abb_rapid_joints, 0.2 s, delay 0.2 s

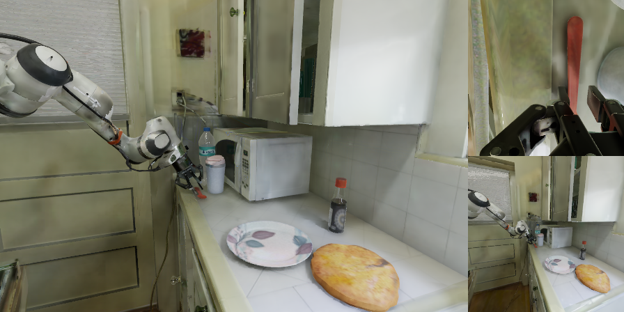R joints 67 56 -41 -91 20 154 133, 677 380 23, 46 -11 -88, 85 -22 47, 28. Camera 240 -572 376, 54 82 -20, 84 -55 0
MoveAbsJ [67.4,55.9,-41.2,-90.8,20.2,153.8,133.2], vmax, fine, tool0;
g_MoveTo 27.7;

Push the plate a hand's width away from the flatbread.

MoveAbsJ [68.5,54.3,-42.0,-92.2,19.8,153.4,133.2], vmax, fine, tool0;
g_MoveTo 32.6;
